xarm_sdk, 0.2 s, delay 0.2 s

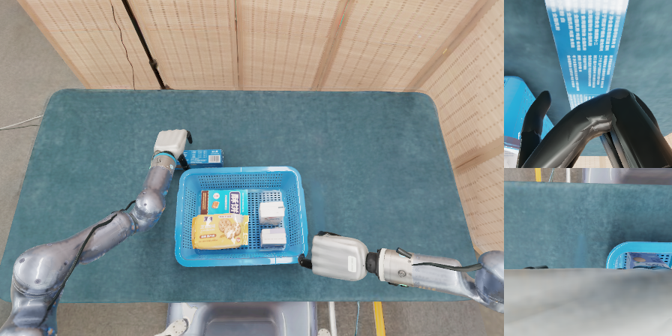R 294 -200 181, 0 -11 -99, -6 99 -11, 93, tips -25 75 134, -32 153 135, -34 78 85, -46 79 69, -62 78 62. L 589 178 60, 2 -50 -87, 100 5 0, 83, tips 26 79 131, 38 149 134, 37 79 83, 48 81 66, 63 82 57. Camera 230 -16 856, 38 -1 -93, 3 -100 2
right.set_servo_cartesian([294.0, -200.0, 180.7, -173.8, -0.1, -176.3])
right.set_gripper_position(789)
right.move_thumb(-25.5, 75.4, 134.3)
right.move_index(-32.4, 152.7, 134.8)
right.move_middle(-34.4, 78.1, 85.4)
right.move_ring(-46.5, 78.9, 69.4)
right.move_little(-61.9, 78.3, 61.9)
left.set_servo_cartesian([588.5, 178.3, 60.2, -179.8, 29.8, 93.0])
left.set_gripper_position(713)
left.move_thumb(26.1, 78.9, 131.1)
left.move_index(38.3, 148.5, 133.9)
left.move_middle(37.3, 78.9, 83.1)
left.move_ring(47.6, 81.1, 65.6)
left.move_little(63.1, 81.7, 57.0)

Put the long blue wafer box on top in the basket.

right.set_servo_cartesian([294.0, -199.8, 181.0, -173.8, -0.1, -176.3])
right.set_gripper_position(837)
right.move_thumb(-25.4, 76.1, 133.9)
right.move_index(-32.5, 152.1, 134.9)
left.set_servo_cartesian([588.3, 178.0, 47.2, -179.8, 30.0, 93.2])
left.set_gripper_position(689)
left.move_thumb(26.2, 78.7, 131.2)
left.move_index(38.2, 149.3, 133.8)
